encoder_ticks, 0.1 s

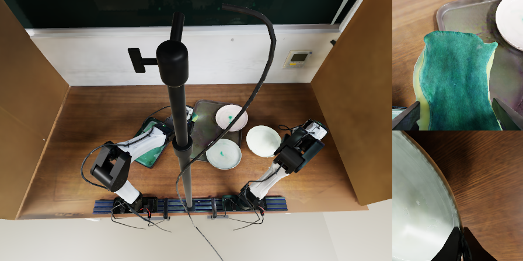R joints -50 112 77 -62 -16 -18, 254 -467 65, 14 26 -95, -49 -82 -30, 3. L joints -37 91 59 -12 -9 -7, 365 9 159, 65 -30 -70, -41 -91 0, 58. Camera -169 -26 1000, 50 -1 -87, -2 -100 0
1482,3323,2929,1340,1865,1846,3,1627,3084,2718,1913,1944,1968,58

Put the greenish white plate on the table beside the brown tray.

1461,3381,2948,1361,1868,1827,0,1627,3084,2718,1913,1944,1968,54
